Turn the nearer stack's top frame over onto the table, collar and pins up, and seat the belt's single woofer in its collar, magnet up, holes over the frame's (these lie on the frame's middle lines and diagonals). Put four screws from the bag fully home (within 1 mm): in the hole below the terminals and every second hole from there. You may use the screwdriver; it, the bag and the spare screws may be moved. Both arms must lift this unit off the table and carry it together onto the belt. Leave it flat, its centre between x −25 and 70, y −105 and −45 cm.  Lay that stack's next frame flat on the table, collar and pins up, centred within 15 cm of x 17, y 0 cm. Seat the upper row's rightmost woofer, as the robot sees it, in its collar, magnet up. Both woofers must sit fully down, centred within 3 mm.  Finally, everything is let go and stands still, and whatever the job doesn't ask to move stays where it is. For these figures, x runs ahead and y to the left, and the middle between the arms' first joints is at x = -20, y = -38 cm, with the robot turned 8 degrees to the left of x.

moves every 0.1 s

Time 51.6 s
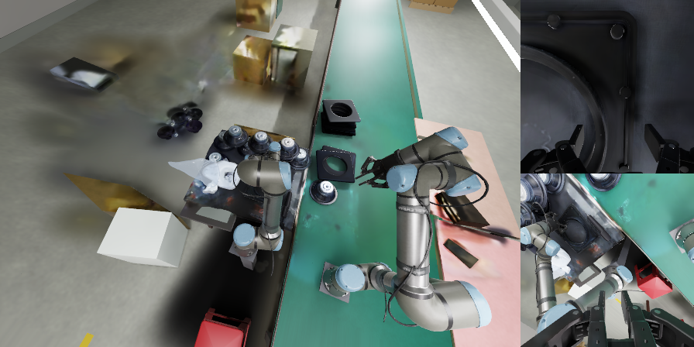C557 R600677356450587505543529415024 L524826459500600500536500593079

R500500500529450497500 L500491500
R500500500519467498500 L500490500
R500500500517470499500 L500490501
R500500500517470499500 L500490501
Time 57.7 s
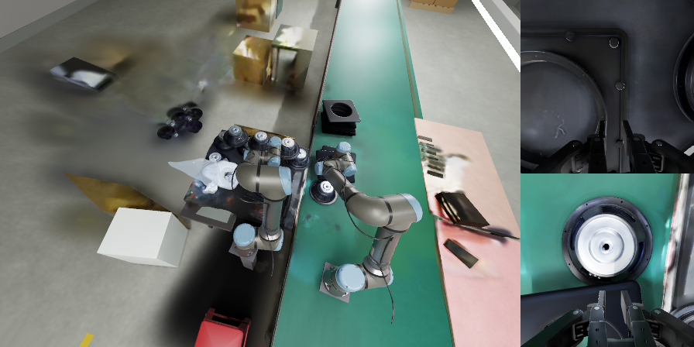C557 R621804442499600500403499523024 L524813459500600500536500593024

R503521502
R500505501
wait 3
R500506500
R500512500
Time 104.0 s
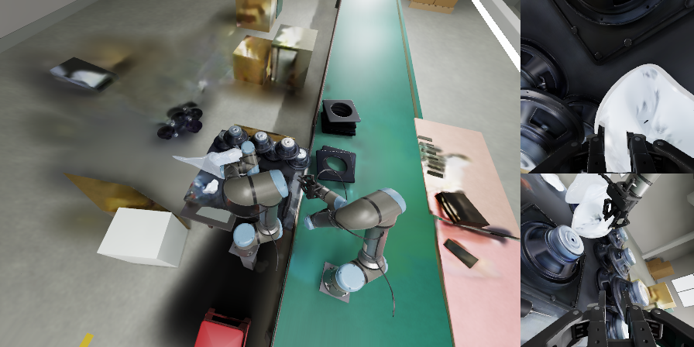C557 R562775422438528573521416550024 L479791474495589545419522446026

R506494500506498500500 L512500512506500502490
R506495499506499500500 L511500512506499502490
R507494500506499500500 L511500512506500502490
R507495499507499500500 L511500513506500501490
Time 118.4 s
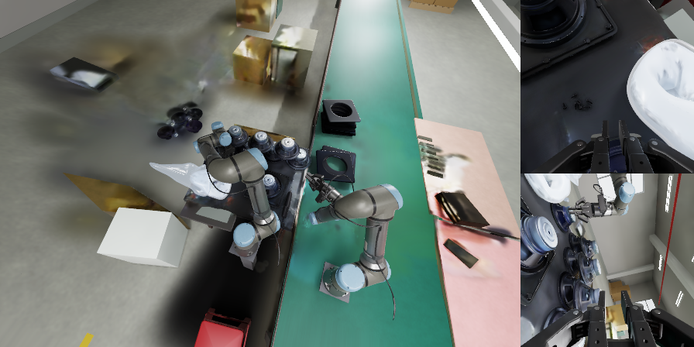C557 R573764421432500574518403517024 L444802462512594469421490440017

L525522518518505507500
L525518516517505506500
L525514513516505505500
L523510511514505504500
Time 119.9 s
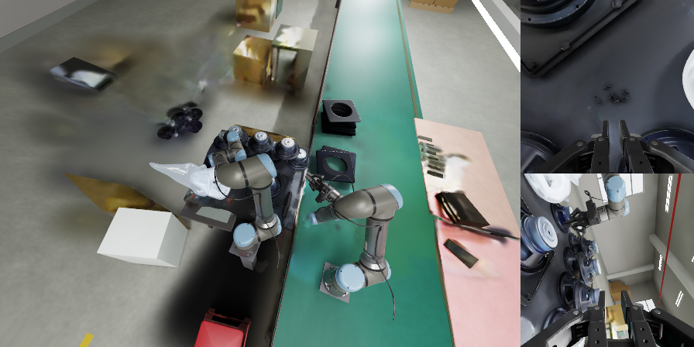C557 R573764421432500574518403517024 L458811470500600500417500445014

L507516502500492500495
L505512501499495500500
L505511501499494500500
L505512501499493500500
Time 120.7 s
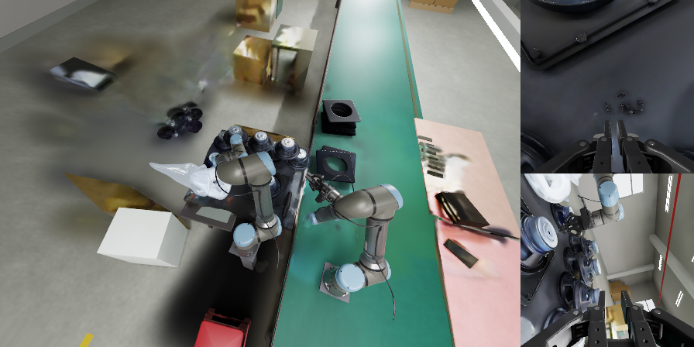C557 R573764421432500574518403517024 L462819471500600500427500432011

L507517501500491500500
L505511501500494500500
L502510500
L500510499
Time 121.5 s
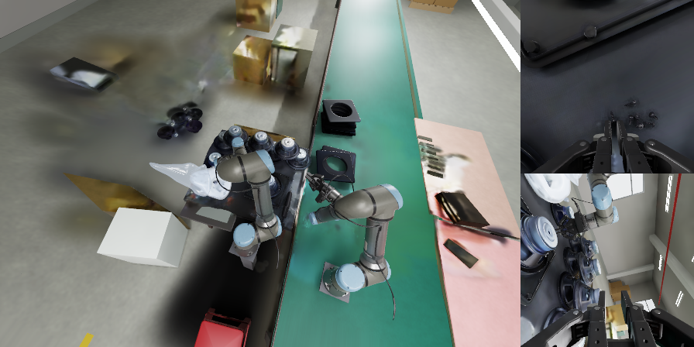C557 R573764421432500574518403517024 L463825472500600501431500428011

L500504499
L500504499
L500503499
L499502500
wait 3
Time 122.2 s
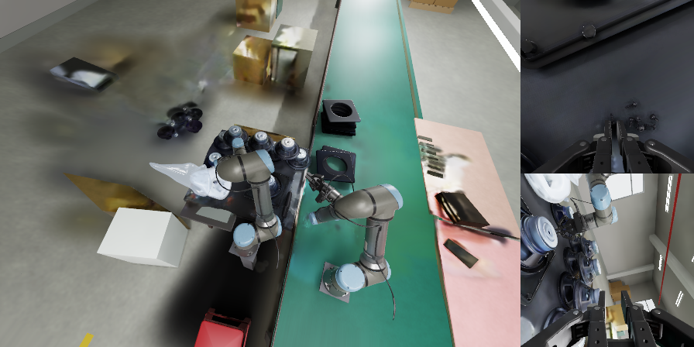C557 R573764421432500574518403517024 L463826471500600500431500428011

hold
L500500500500500500488
L500499500500500500488
L500496500500500500489
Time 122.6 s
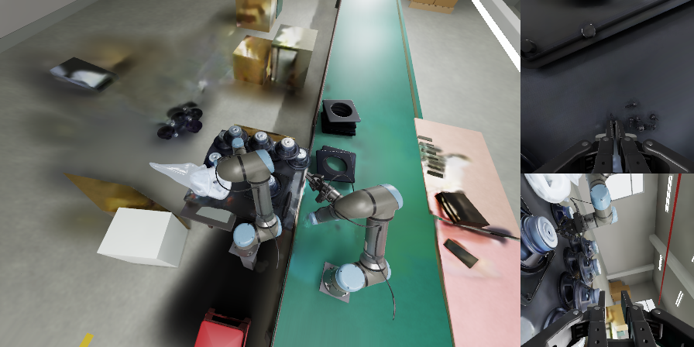C557 R573764421432500574518403517024 L463826471500600500431500428008

L500492500500500500492
L499487502500500500492
L498484503500500500492
L497482504
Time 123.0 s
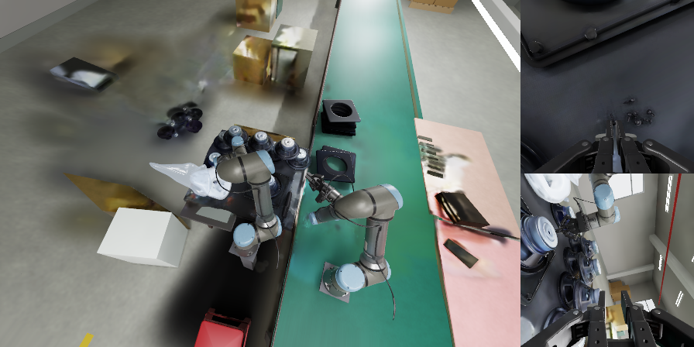C557 R573764421432500574518403517024 L463823472500600500431500428008

L496482503
L496482503
L497482503
L498484503
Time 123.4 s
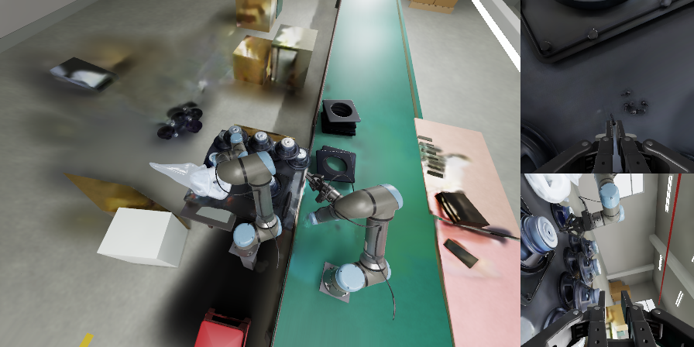C557 R573764421432500574518403517024 L462817472500600500431500428008

L498490502
L499496501
L500498501
L500498501
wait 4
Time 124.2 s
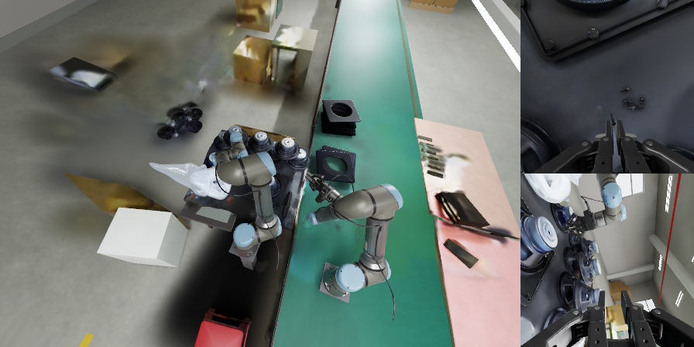C557 R573764421432500574518403517024 L461815473500600500431500427008

hold
L500500500500479500492
L500500500500458500492
L500500500500442500492
L500500500500443500492
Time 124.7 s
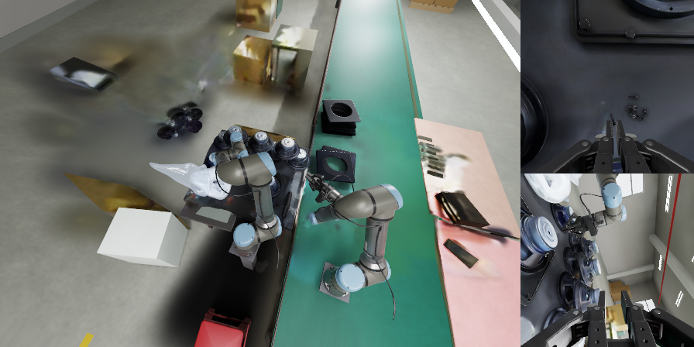C557 R573764421432500574518403517024 L461815473500600500474500403008

L500500500500443500492
L500501500500442500492
L501501500500442500492
L501502500499442500492
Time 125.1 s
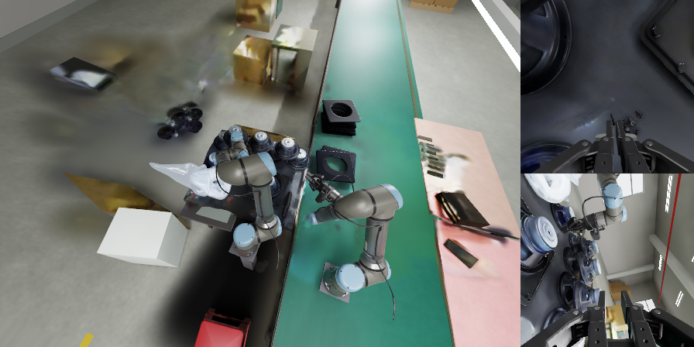C557 R573764421432500574518403517024 L461814473500600501545500411008

L500502500499464500492
L500502500499484500492
hold
hold
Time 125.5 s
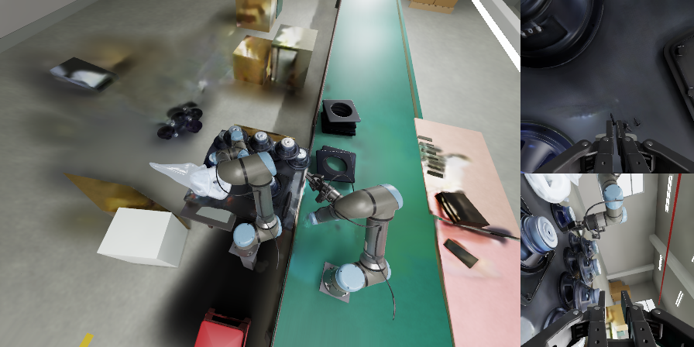C557 R573764421432500574518403517024 L461815473500600500564500423008

hold
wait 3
L509497500
L533486499500502500492
L568471496500504500492
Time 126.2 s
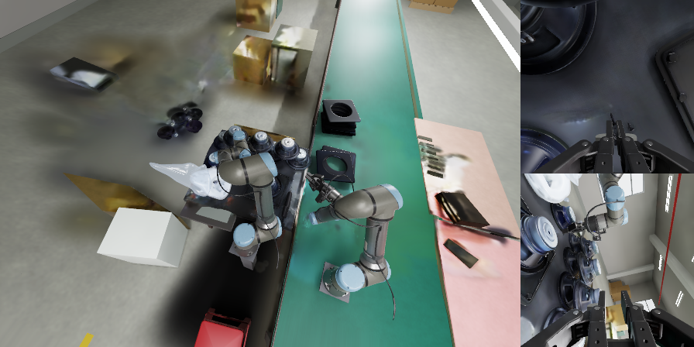C557 R573764421432500574518403517024 L468813473500600499563499423008

L602455489501505500492
L627445476501506500492
L642437457501507500492
L593458467500505500492
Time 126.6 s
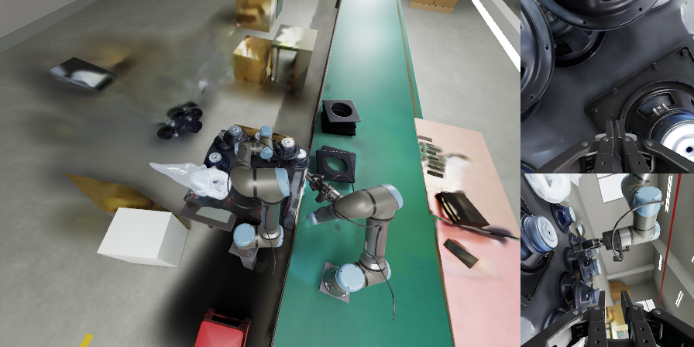C557 R573764421432500574518403517024 L512794463500600500557500418008

L592456453500505500492
L595453437500505500492
L586457442501505500492
L571461437501505500492
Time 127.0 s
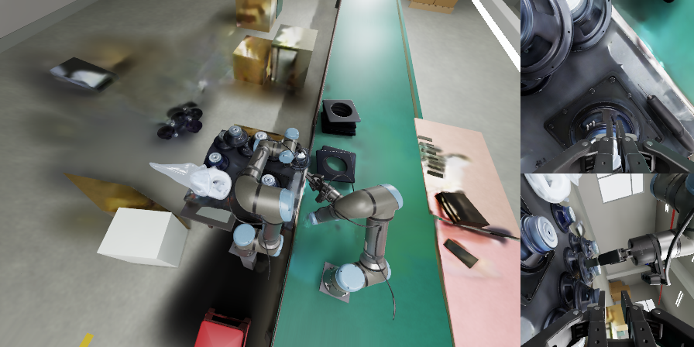C557 R573764421432500574518403517024 L542779444500600500552500415008

L565462429500505500492
L577452407500506500492
L553463424500504499492
L530477451
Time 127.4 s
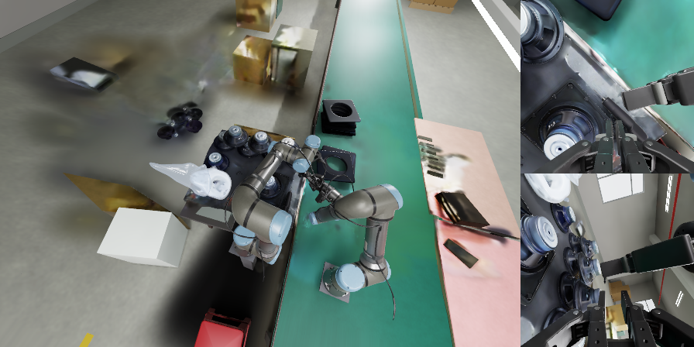C557 R573764421432500574518403517024 L564766416500600500547500412008

L512489477
L503497494
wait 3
L502500502
L504500504
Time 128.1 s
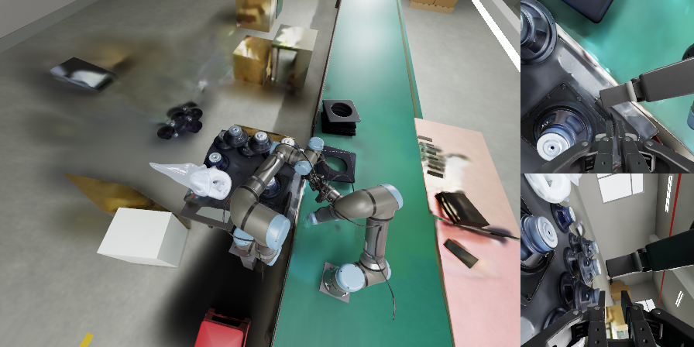C557 R573764421432500574518403517024 L566764413500600500547499412008

L506500506
L507501506
L507501506
L506501506
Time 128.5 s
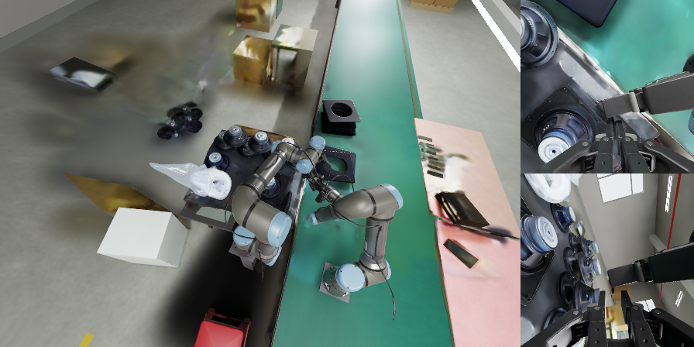C557 R573764421432500574518403517024 L568764415500600500547499412008

R499500500500500500476 L504500504
R499500500500500500476 L502500502
R500500500500500500478
R500500500500500500495
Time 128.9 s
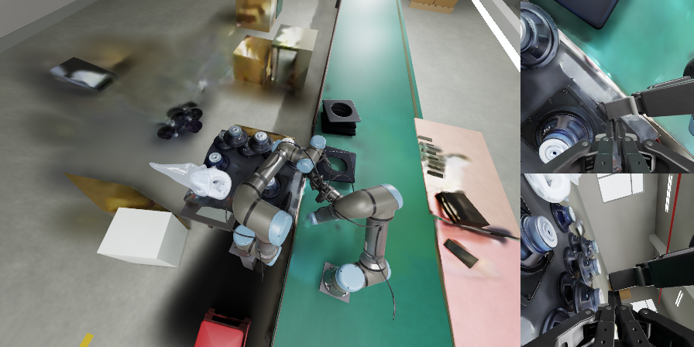C557 R573764421432500574518403517002 L569764416500600500547499412008

hold
hold
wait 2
L500500500500501500514
L500500500500501500511
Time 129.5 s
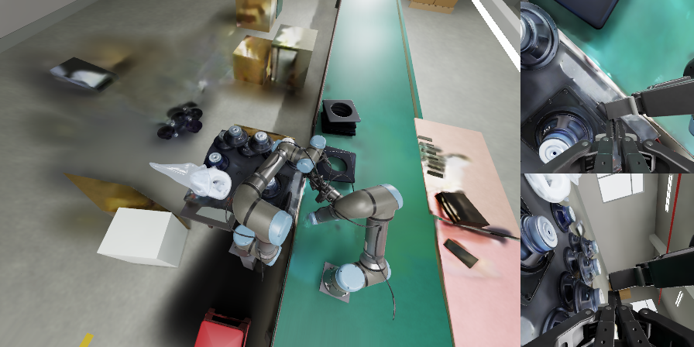C557 R573764421432500574518403517002 L569764416500600500546499411012

L500500500500501500511
hold
L499499500
L498498499
R500500500489500512498 L496494498500496500500
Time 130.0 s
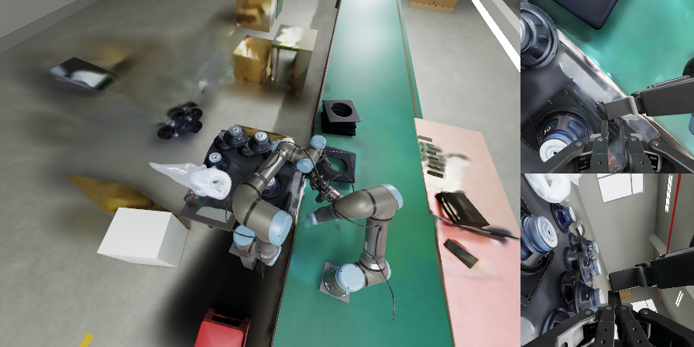C557 R573764421432500574519403518002 L569764416500600499546499411019

R500500500477500525498 L495491496500492500500
R500500500467500536498 L498489497500489500500
R500499500465500538498 L501488499500490500500
R500499500464500539498 L505491504501490500500
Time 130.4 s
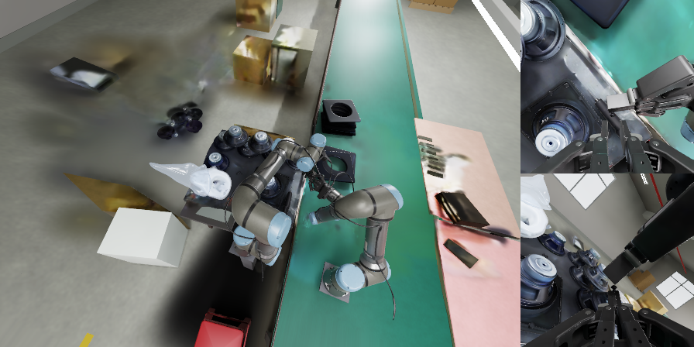C557 R572765420432500574554433550002 L569760415500600500557500418019

R501499500463500540498 L508494506500490500500
R501499501463500540498 L510499508500489501500
R501499501462501541498 L511501509500489501500
R500499501476500526498 L507506505500493500500
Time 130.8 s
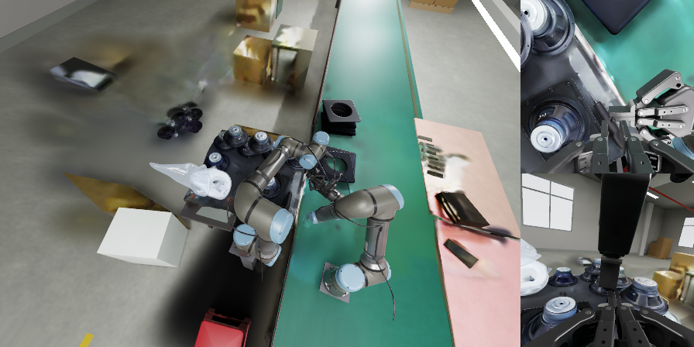C557 R573764421432500574573493567002 L572760418500600500567500426019

R501500500490500511498 L503507502
L500506499
L499504500
L499502500500501501481
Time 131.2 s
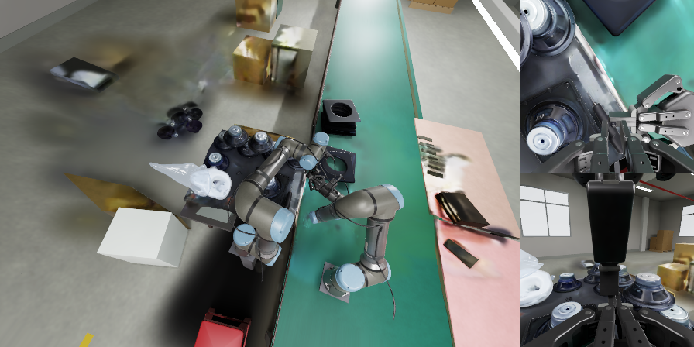C557 R573764420432500573573500568002 L573761418500600500568500427018

L499501500500501501481
L499501500500500501482
L499500499500500500492
L499500499500500500492
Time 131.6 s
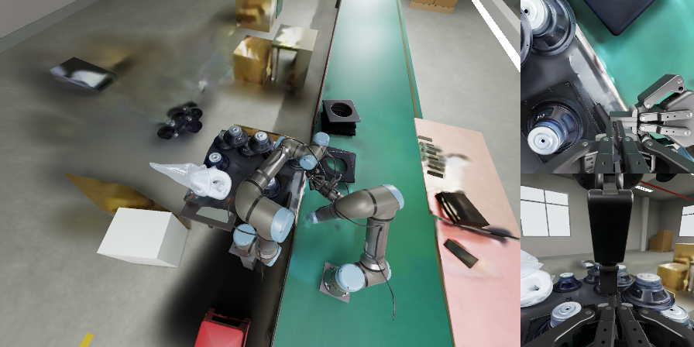C557 R573764420432500573573500568002 L572762418500600500568500426008

L499500500500500500492
L500500500
hold
R500500501499501500514 L500500500
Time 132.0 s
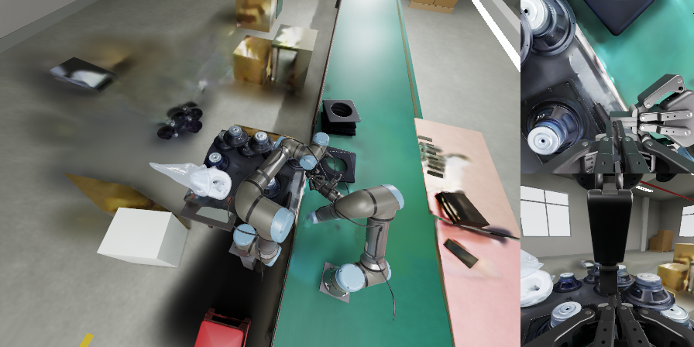C557 R573764420432500573573499568002 L572762418500600500568500426008

R500500501499501500510 L500500500
R500500501499501500510 L500499500
R498499499 L500497500
R499499499501499501512 L500492500
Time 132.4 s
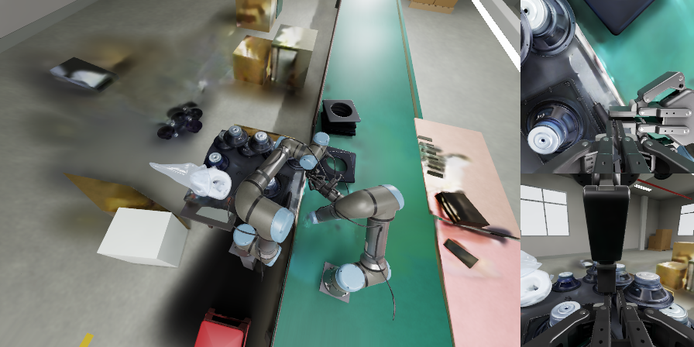C557 R573765421433500574574500567012 L572761418500600500568500426008

R499499499500499501512 L500487500
R500500500500500500511 L500489500
L501490499
L502491498
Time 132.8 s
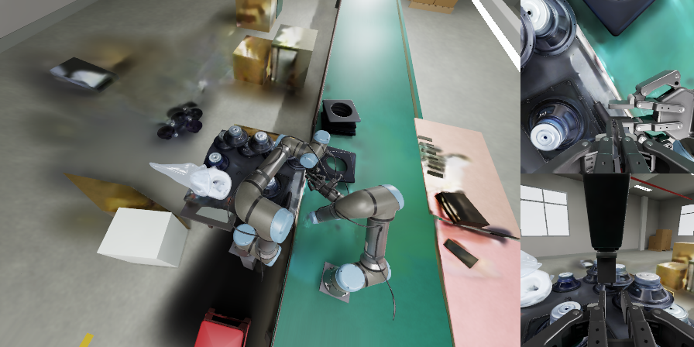C557 R573764421433500574574500567024 L572758418500600500568500426008

L503488497
L503489497
L503490497
L503491497
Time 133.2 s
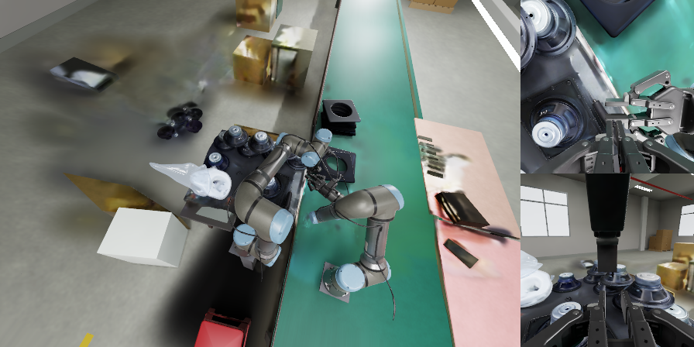C557 R573764421433500574574500567024 L573754417500600500568500426008

L503492497
L503493497
L503494498
L503494498
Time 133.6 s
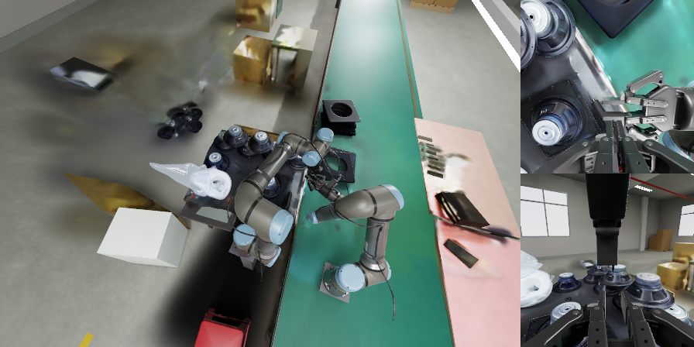C557 R573764421433500574574500567024 L574752416500600500568500426008

L502494498
L502495498
L502496498
L502496498
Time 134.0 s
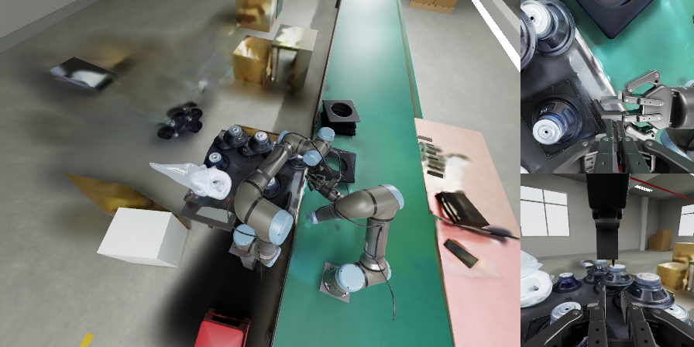C557 R573764421433500574574500567024 L575751416500600500568500426008

L502497498
L502497499
L502496499
L501497499
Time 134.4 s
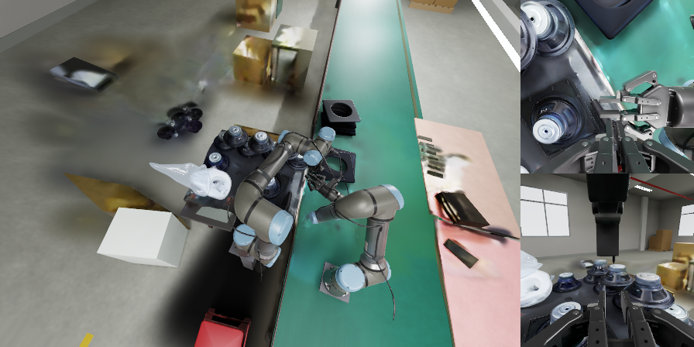C557 R573764421433500574574500567024 L575750415500600500568500426008

L501497498
L501497498
L502497498
L502497499
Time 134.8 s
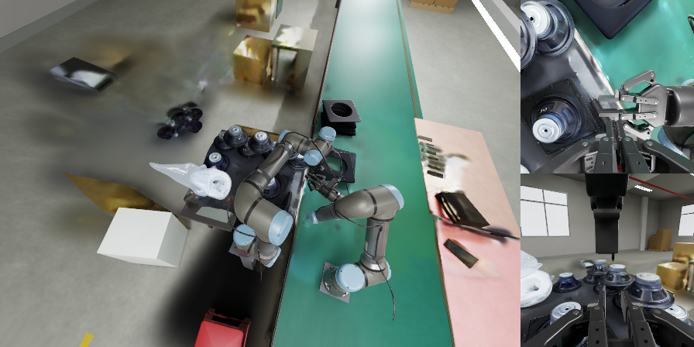C557 R573764421433500574574500567024 L576749415500600500568500426008

L502497499
L501497499
L501497499
L501498499
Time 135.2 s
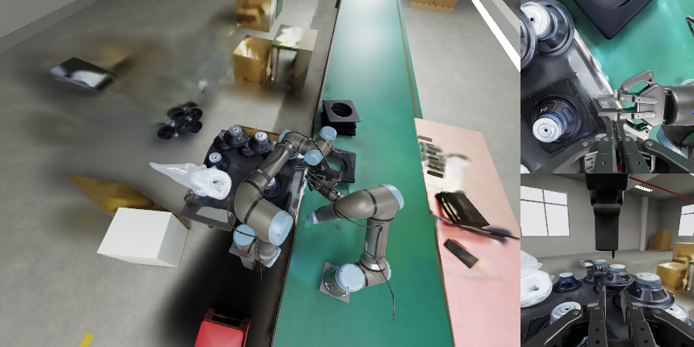C557 R573764421433500574574500567024 L576748414500600500568500426008

L501498499
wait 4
L495503503500499500492
L480513509500494500492
L458527516500488500492
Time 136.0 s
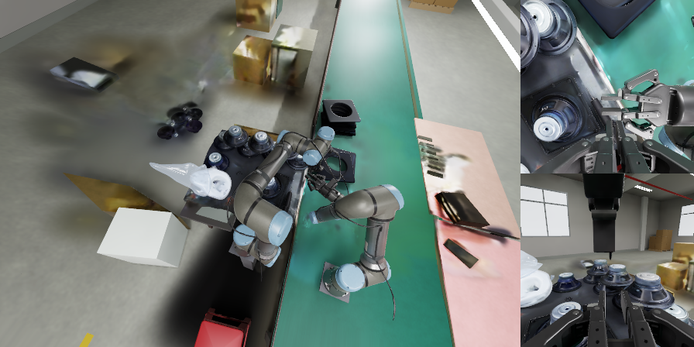C557 R573764421433500574574500567024 L572750416500600500571500429008

L436542520500481500492
L420552518500477500492
L409561511500473500492
L404566500500471500492
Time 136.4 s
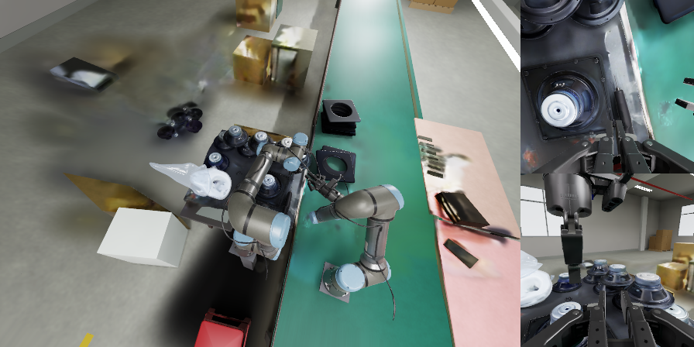C557 R573764421433500574574500567024 L544769422500600500588500452008

L406568488500470500492
L414566478500471500492
L426561471500473500492
L442552470500477500492
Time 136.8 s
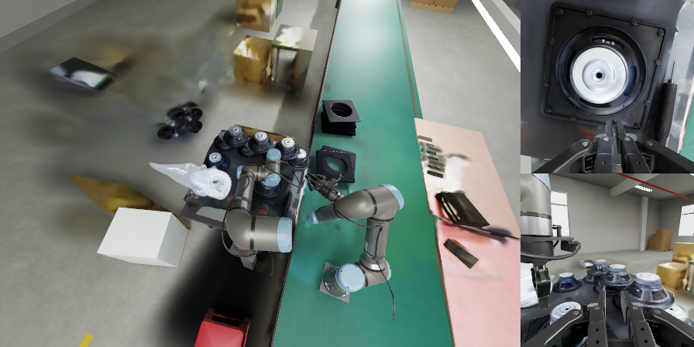C557 R573764421433500574574500567024 L516790415500600500598500482008

L458541473500482499492
L475526482500489499492
L489512491500495500492
L497504497
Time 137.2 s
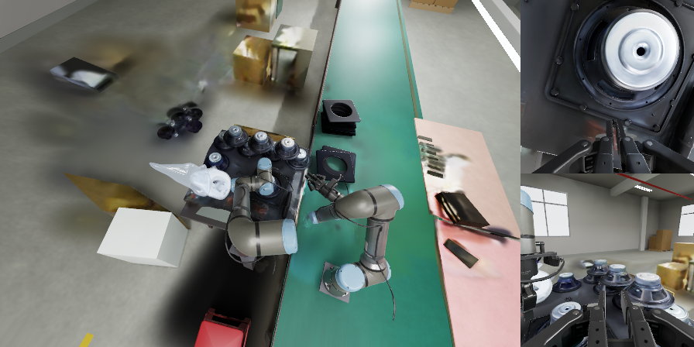C557 R573764421433500574574500567024 L505800408500600501600500499008

L499502499
hold
hold
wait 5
L500510501
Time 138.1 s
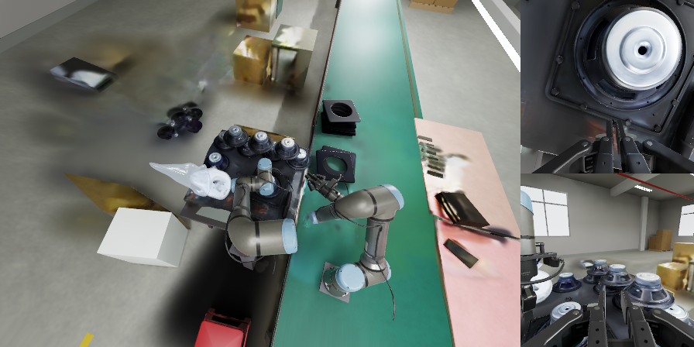C557 R573764421433500574574500567024 L505801408500600500600500499008

L500533503
L500553502499501500492
L500550499
L500526498
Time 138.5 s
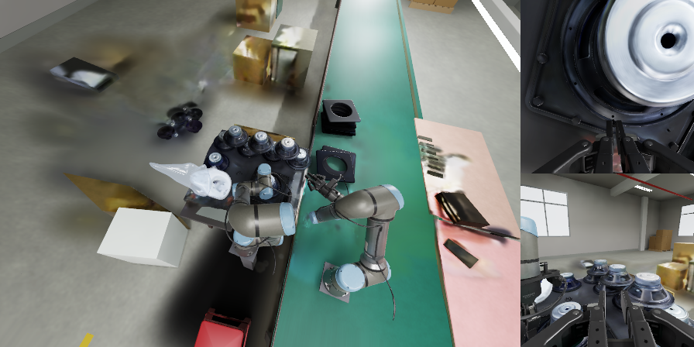C557 R573764421433500574574500567024 L505816408500600500600500498008

L500507499
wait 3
L500501500
hold
L500503500
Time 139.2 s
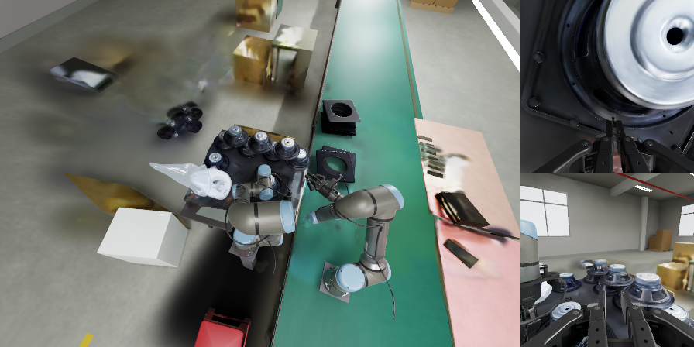C557 R573764421433500574574500567024 L505817408500600500600500498008

L500503499
L500504499
L500503500
L500503500
